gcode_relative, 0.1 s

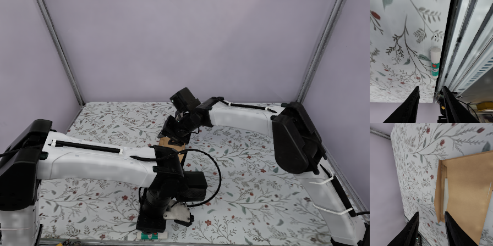R 379 84 101, 24 63 -74, -6 -75 -66, 45. L 81 105 72, 0 28 -96, -100 -1 0, 41. Camera -175 -7 646, 76 2 -65, 2 -100 -2

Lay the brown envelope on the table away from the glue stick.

T1 G91 G1 X0.1 Y2.6 Z-1.5 A0.0 B0.0 C0.0 S45.0
T2 G91 G1 X-0.8 Y1.0 Z-3.1 A0.1 B0.3 C0.1 S40.8
